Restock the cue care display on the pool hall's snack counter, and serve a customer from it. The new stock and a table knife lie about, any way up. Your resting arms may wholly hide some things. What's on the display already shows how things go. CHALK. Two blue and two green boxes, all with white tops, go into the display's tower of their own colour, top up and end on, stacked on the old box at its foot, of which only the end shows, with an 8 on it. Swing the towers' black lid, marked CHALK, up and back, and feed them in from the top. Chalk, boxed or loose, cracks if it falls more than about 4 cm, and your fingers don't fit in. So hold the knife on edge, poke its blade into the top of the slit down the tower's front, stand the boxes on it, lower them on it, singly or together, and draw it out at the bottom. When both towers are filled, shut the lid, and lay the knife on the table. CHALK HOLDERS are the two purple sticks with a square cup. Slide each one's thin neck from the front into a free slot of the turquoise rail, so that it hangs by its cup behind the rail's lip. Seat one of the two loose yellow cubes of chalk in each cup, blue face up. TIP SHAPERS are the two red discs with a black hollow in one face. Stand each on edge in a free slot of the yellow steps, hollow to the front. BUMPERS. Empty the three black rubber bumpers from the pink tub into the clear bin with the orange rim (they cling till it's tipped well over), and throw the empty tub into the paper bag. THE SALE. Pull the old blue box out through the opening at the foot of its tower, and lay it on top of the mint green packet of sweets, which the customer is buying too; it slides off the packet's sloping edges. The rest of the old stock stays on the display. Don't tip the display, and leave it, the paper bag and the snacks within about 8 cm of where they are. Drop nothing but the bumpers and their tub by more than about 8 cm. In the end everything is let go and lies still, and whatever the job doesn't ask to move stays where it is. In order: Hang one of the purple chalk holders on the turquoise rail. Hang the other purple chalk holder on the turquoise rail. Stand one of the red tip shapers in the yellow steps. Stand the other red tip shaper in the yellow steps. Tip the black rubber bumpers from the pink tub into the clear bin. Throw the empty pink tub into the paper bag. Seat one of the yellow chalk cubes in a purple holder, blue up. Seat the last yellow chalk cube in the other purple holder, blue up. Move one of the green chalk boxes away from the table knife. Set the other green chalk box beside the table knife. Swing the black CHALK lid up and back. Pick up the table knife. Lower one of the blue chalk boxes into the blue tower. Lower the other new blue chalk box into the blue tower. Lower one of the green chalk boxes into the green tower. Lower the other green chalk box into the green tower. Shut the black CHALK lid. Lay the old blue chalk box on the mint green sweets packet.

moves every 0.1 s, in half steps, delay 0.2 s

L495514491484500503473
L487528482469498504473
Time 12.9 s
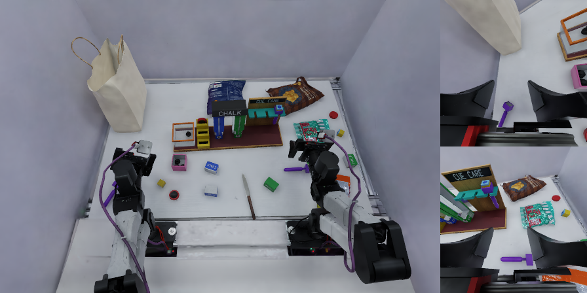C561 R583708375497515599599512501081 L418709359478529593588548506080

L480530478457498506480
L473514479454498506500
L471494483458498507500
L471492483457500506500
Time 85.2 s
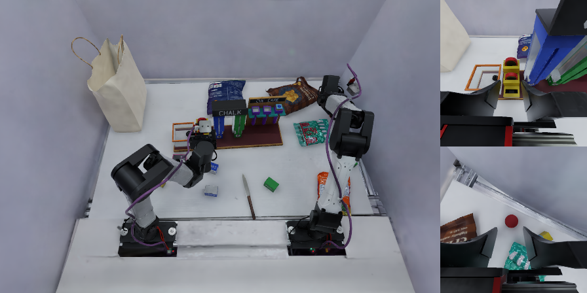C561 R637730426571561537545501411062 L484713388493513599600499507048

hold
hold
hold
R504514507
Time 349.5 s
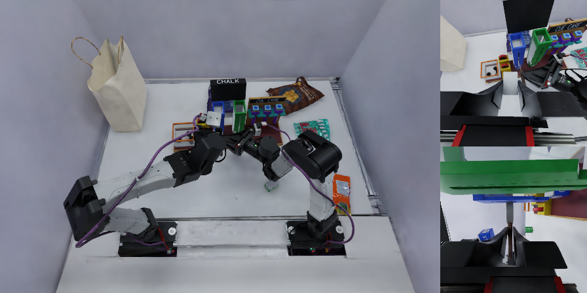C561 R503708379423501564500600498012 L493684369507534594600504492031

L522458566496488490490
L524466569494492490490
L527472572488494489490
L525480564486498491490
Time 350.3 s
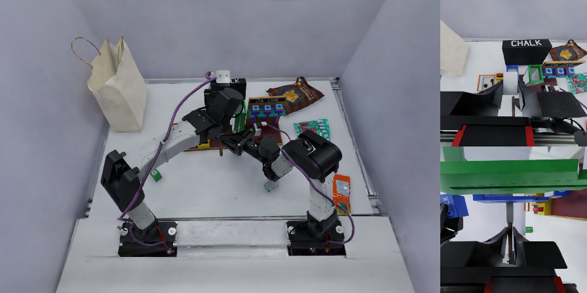C561 R503708379423501564500600498012 L501671394496541591600499505031

L506518540490502495490
L507516532493502495490
L504520520496502496490
L502518509497502497490
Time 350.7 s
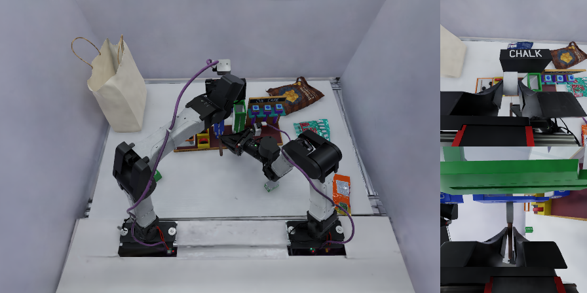C561 R503708379423501564500600498012 L501673401495545589600498507031

L501518504
L501522504499502499490
L498528504
L500524506499500499490
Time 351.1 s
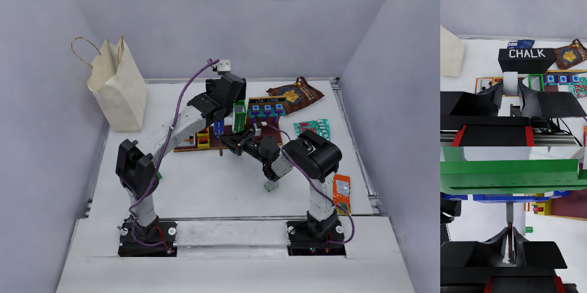C561 R503708379423501564500600498012 L501675402494547588600500507031

L500526506
L501522507499500499490
L501524507
L501520507
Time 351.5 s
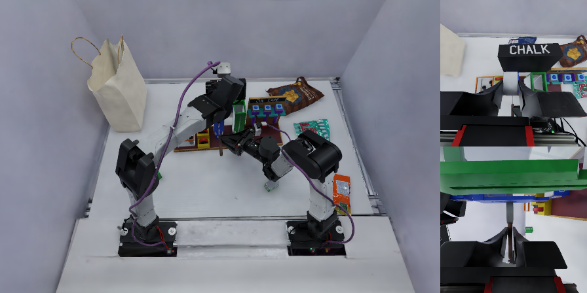C561 R503708379423501564500600498012 L500678401494549587600501507031

L501516507
L501514507
L502512509
L502510509
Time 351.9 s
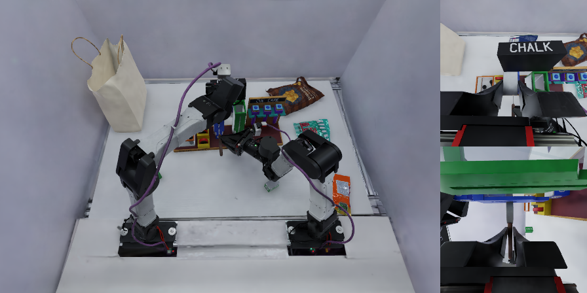C561 R503708379423501564500600498012 L500679401493549587600502507031

L504510507
L504508507
L505504506
L505500503
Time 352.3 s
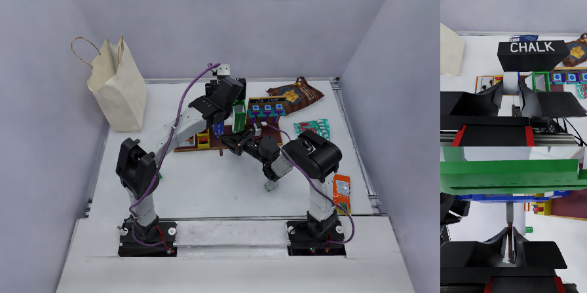C561 R503708379423501564500600498012 L500680402493549587600501507031

hold
hold
hold
hold
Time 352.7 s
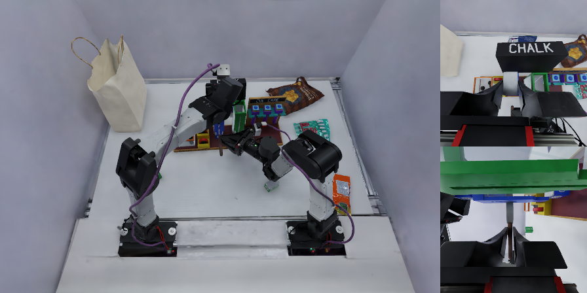C561 R503708379423501564500600498012 L501680403494549587600500507031

L500508500499500501490
L501516499497500503490
L501520499496502504490
L501522499494502505490
L501518499
L499516499
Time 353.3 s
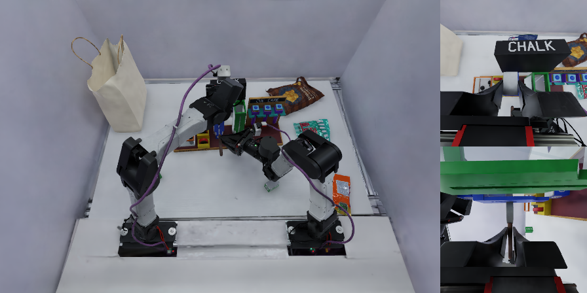C561 R503708379423501564500600498012 L501682402494550586600501506031

L500518497496500504490
L500520497496500504490
L502518496494502505490
L502518496494502505490
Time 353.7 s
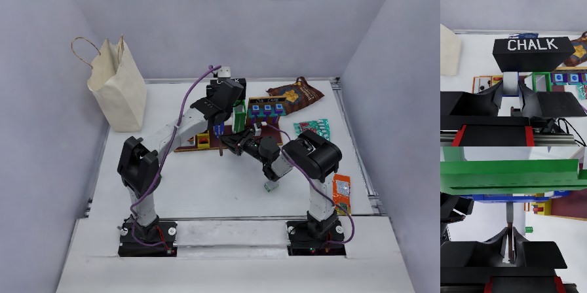C561 R503708379423501564500600498012 L501683403494550586600501507031

L502518496494502505490
L502518496494502505490
L502518496494502505490
L502518496496502504490
L502516496496502504490
L502516496496502504490
L502516496496502504490
L502516496496502504490
L500516497496500504490
L500516497496500504490
L500516497496500504490
L496514493494502505490
L492514488493502507490
L491514487491502508490
L494514490493500507490
L498516494494500505490
L498516494494500505490
L498516494494502505490
L498516494494502505490
L498516494494502505490
L498516494494502505490
L496516493494500505490
L496516493494500505490
L496516493494500505490
L498516494494502505490
L498516494494502505490
L499516493494502505490
L496516493494500505490
L496516493494500505490
L499504493497502503490
L503492492500502500490
L503494492
L502494493
L500494494
L500494494
L500494494
L500494494
L499494496
L499494496
L499494496
L499494496
L499494496
L499494496
L499494496
L493490493
L488488489497500503490
L486486491
L486486491
L489490494
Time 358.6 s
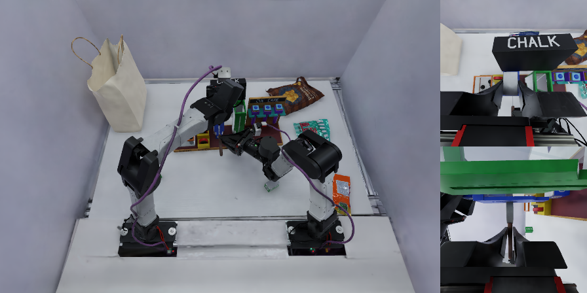C561 R503708379423501564500600498012 L500684402493551586600502506031

L490496495499498501490
L492498497
L493504498
L496508501
L497512503497498503490
L497512503
L497512503
L497506503
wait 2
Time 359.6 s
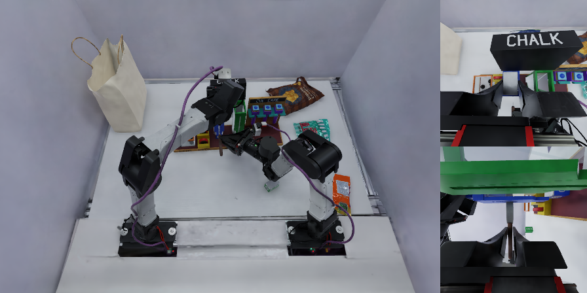C561 R503708379423501564500600498012 L500686402493552585600504506032

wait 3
L500498500500500500522
L500500500500500500522
L501500501500500500519
L505500503
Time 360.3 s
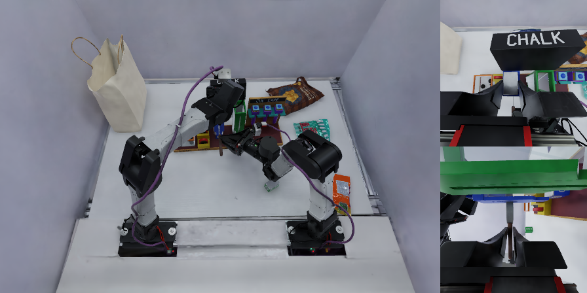C561 R503708379423501564500600498012 L500686402492553584600505507051

L507492507504500496500
L507488507506500495500
L505486509506500495500
L507486507506500495500
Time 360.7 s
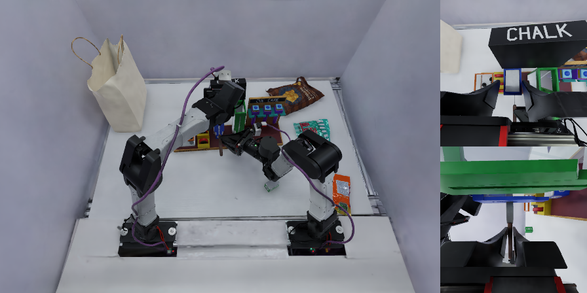C561 R503708379423501564500600498012 L500688401491555583600506506052

L507486507506500495500
L507486507506500495500
L505486509506500495500
L505488506506500495500
L504490504
L501492501
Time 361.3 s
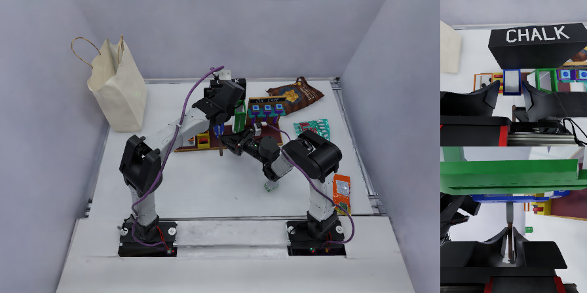C561 R503708379423501564500600498012 L500687402492554584600505506052

L500496500
hold
L497498497
L497500497
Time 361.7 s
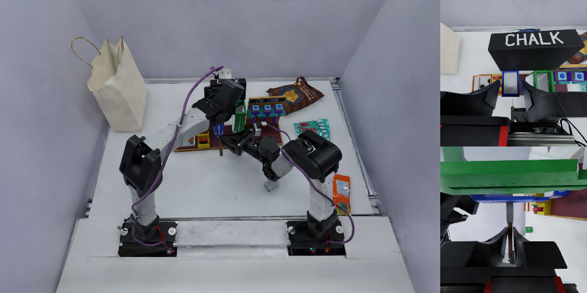C561 R503708379423501564500600498012 L501686403493553585600503506052

L497500497
L497500497
L497500497
L497500497
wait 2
R500516500496500501490 L497490487497500503500
R500532500490500501490 L496478477496498504500
R500548500484500501490 L496462471
R501556501480500502490 L499444469500498500500
R500550503480500502490 L504430475
R500542503481502503490 L503428479506498495500
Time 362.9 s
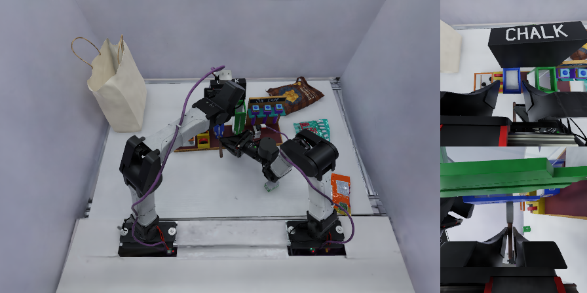C561 R503713379423505564501600493012 L501686400492555583600506506052

R499526496483502505490 L499444487506496498500
R498518489486502505490 L496466493504496499500
R499512472486502505490 L493478495
R502514458486502502490 L493482498503494500500
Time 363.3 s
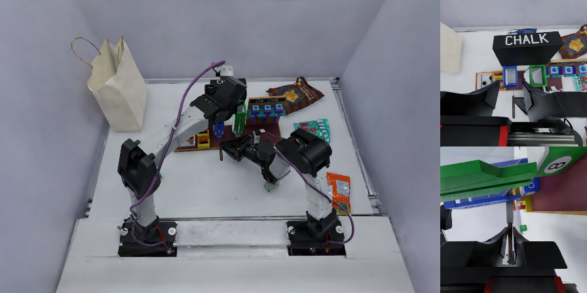C561 R503720378424512563501599483012 L502679397495554584600503504052

R503510446486502499490 L493482498503494500500
R503500449490502501490 L494480500503494500500
R501482462494504502490 L496480501504496499500
R500484467494502502490 L499484501
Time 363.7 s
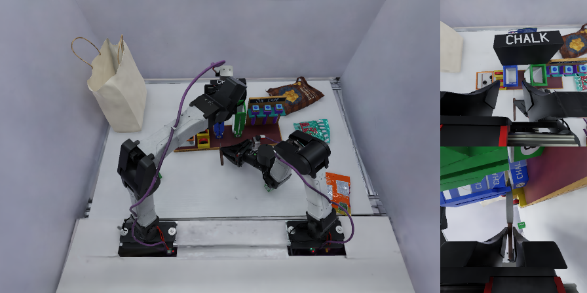C561 R504723372424517562502597477012 L501678397494554584600504505052

R500484473 L499496499
R500486476
R500486476
R499488474499500501490
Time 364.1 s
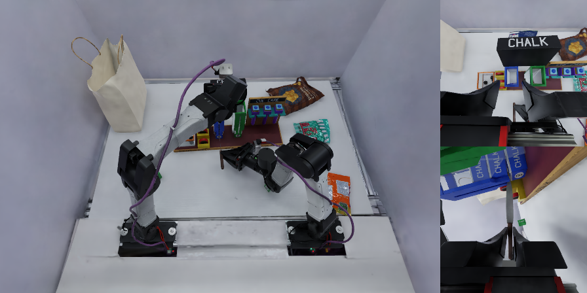C561 R504722369424517562502597475012 L501676397493553584600503506052

R497486473
R498488480
R499488484
R499488490 L500504500
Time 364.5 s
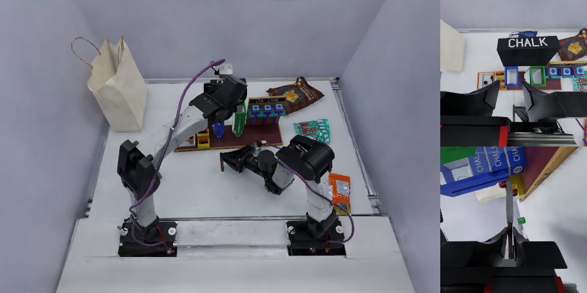C561 R504722366423518562502597474012 L501676397493553585600503506052

R500488492 L500506500
R499488490 L501506501
R499488490 L501506501
R499488493 L500504500
R499490496 L500504500
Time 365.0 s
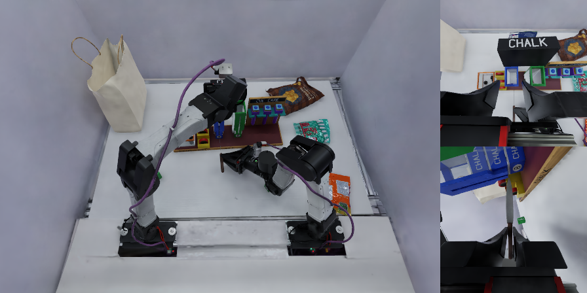C561 R504722365424518562502597474012 L501676397493553585600503506052

R500494500 L500504500
L500504500
L501504501
hold
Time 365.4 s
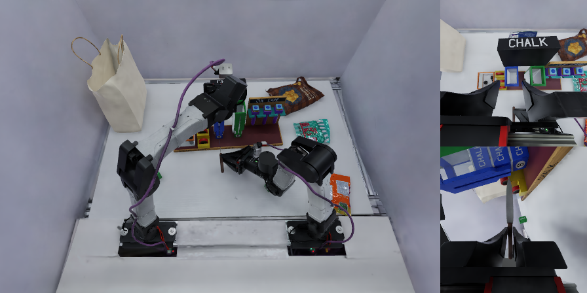C561 R504720365424517562501597474012 L501676397493553585600503506052

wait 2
R502484490501496499490 L496504471496498498500
R505466479504494499490 L493506442492496497500
R504464478504494499490 L492504437492494497500
R520464469509492498490 L491496430495496497500
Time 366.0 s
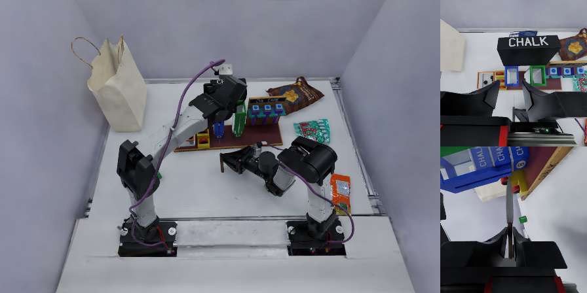C561 R504718364424516562500597475012 L501677395493554584600502507052

R539476463510488494490 L486494433496494498500
R540494464508488491490 L482504444493494501500
R554490476513490491490 L486502451494496502500
R567490491516494491490 L487504458494498502500
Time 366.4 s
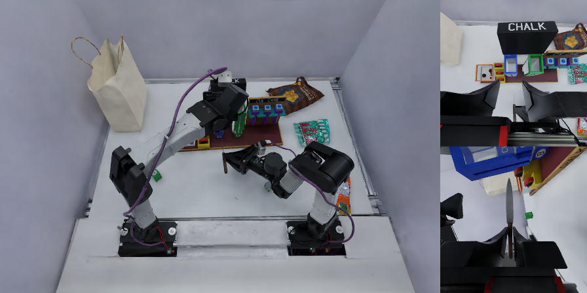C561 R508709358421510561498598481012 L502675385496555583600499506052

R570500494513496491490 L485506462496498504500
R559486503516498494490 L486506472497498505500
R541476509517496495490 L487504485498496504500
R533474513516498497490 L488504492497496505500
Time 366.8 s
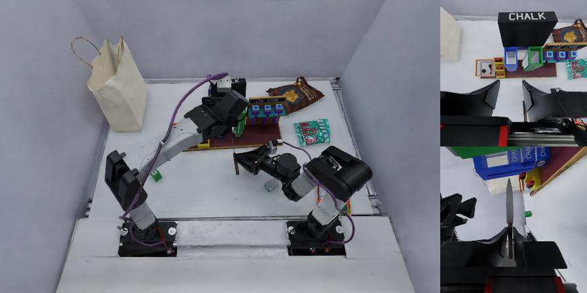C561 R519707358422508562500599487012 L502675380497556583600498505052

R529480514513498497490 L488506495497496505500
R519500510506498495490 L489506494497496505500
R513510512502498493490 L490504495498496504500
R509512513500498494490 L492504497
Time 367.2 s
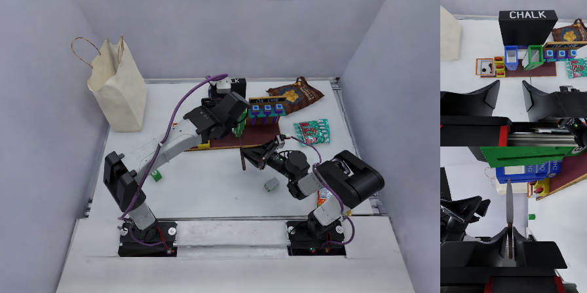C561 R523700361423500564497600497012 L501675380496557582600498506052

R509510519500498494490 L495502497
R509506522
R506504524503500495490
R504502529503500495490
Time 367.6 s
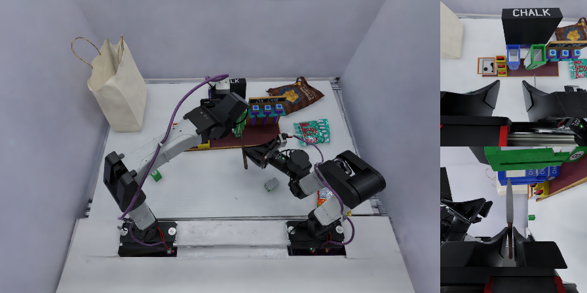C561 R525700362423500564498600497012 L500676379494557582600499508052

R501502526
R502504523
R500510518
R501512516
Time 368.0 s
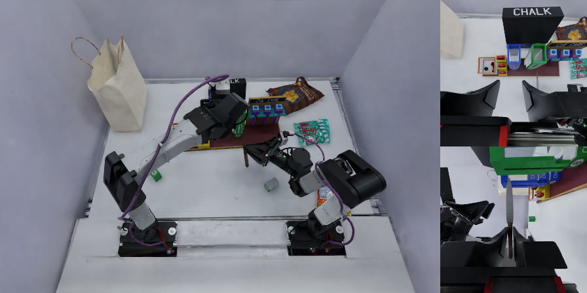C561 R525699364424499565497600499012 L500676379494557582600500508052

R501510516
R501510516
R501510513
R498512507
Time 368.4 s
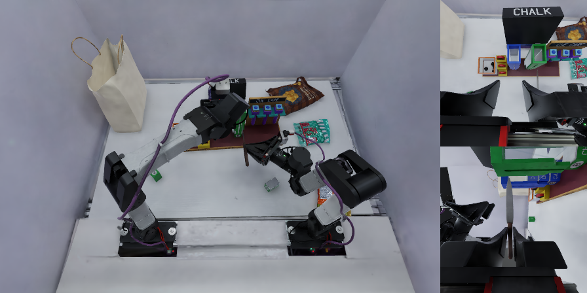C561 R526698365424499564498600500012 L500676379494557582600500508052

R499514501
R499510501
R500504500
hold
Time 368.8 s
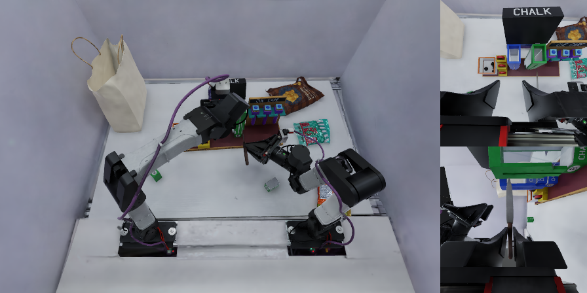C561 R525700365423501564500600498012 L500676379494557582600500508052

hold
hold
R500496503
R501496504
R501496504
R501498504
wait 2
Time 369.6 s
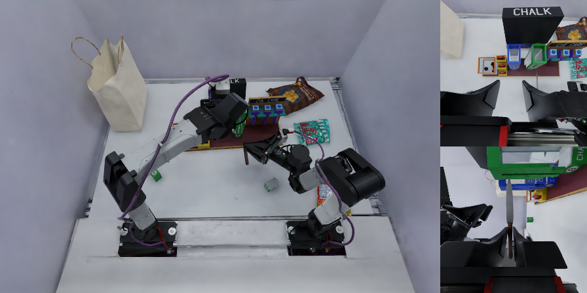C561 R526700366423501564500600498012 L500676379494557582600500508052

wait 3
R497500503
R497502505497500500490
R495502510
R495498510500500500490
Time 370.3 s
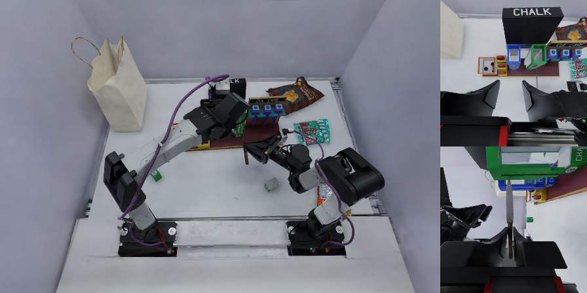C561 R525701366423502564500600498012 L500676379494557582600500508052

R495502512
R495506512
R497506508
R498504504
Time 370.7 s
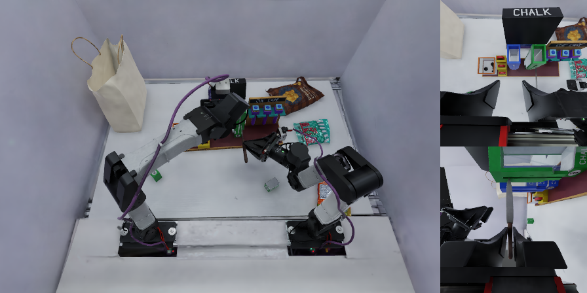C561 R525700368423501564500600499012 L500676379494557582600499508052

R500506500
R500506500
R500506500
R500506500
R500506500
R500506500
hold
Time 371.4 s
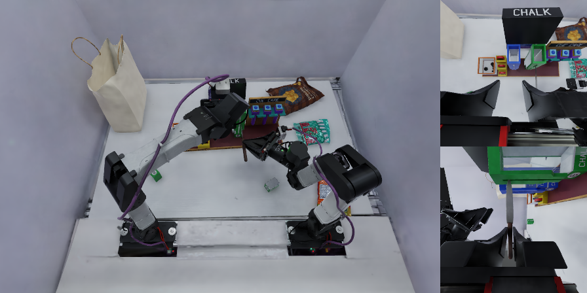C561 R525700369423501564500600499012 L500676379494557582600499508052

hold
hold
hold
hold
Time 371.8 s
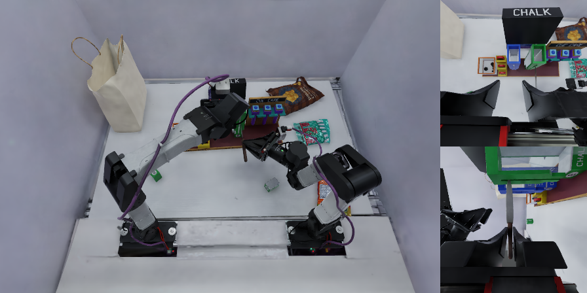C561 R525700369423502564500600498012 L500676379494557582600499508052

R499500511
R499500523
R497498532
R498496534
R499496523
R499498517
R498498515
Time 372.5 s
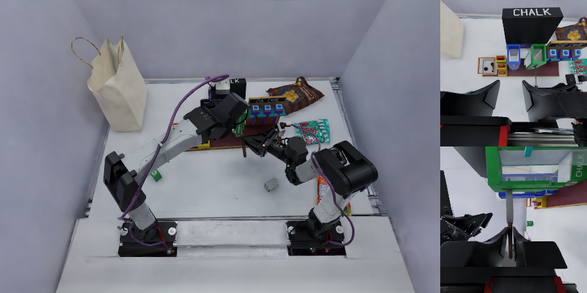C561 R524700375424501564500600498012 L500676379494557582600499508052

R499498517
R499498517
R499498514500502500490
R499500514
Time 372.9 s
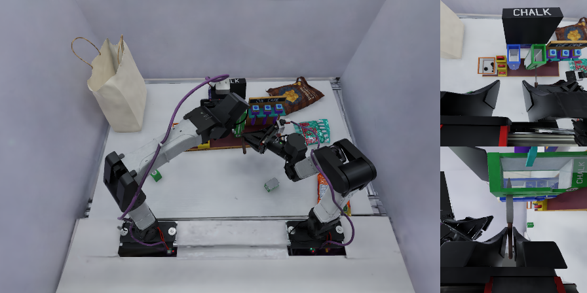C561 R524699377423501564500600498012 L500676379494557582600499508052

R501498516
R501498513
R500498508
hold
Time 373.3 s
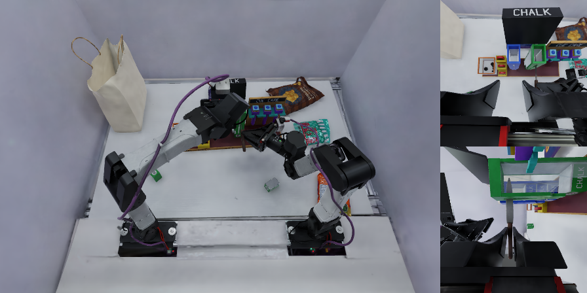C561 R524699379424501565500600498012 L500676379494557582600499508052

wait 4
L512502487511504498500
L524502473524508494500
L530518449527516495500
L528524438529520496500
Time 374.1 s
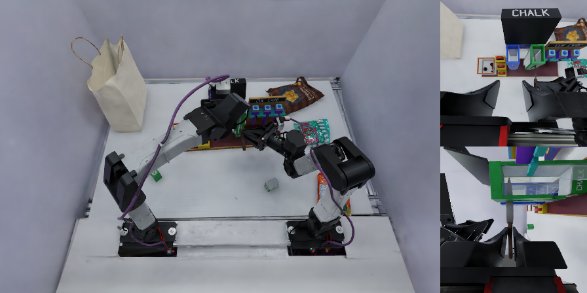C561 R524699380424501565500600498012 L502677377497555584600498505052

L520518447526516496500
L524522452522518494500
L528528451519520494500
L529536448516524497500
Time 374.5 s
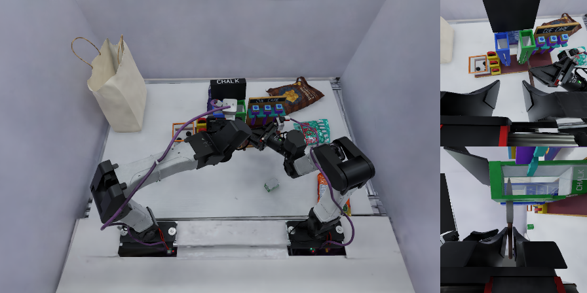C561 R524699380424501565500600498012 L507682366509546588600496492052

L533540444514528495500
L539538444513530494500
L538536450510528494500
L548538449509532492500
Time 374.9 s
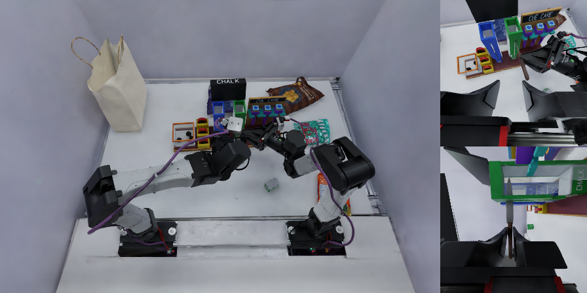C561 R524699380424501565500600498012 L512689356522541588597496478052

L554540449506536492500
L551540452506536492500
L559538452505540490500
L568538453506544489500
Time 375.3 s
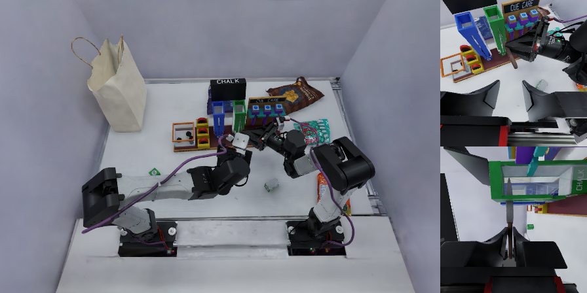C561 R524699380424501565500600498012 L519695349536538585593495463052

L562534461505538490500
L569542460508542491500
L576546459509544489500
L563540465508538491500
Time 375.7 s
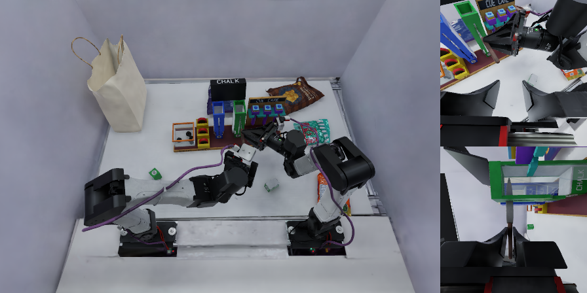C561 R524699380424501565500600498012 L527698343552533579585491448052

L569544466509542492500
L573540467513544491500
L560534474512538492500
L558550475513540497500
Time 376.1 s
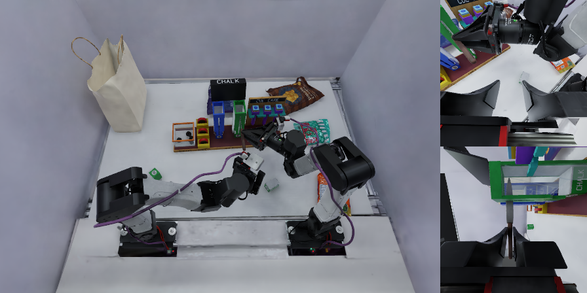C561 R524699380424501565500600498012 L536704340565527571575490435052

L555548481514540495500
L546538486514532495500
L538546488513530499500
L529536496513526497500
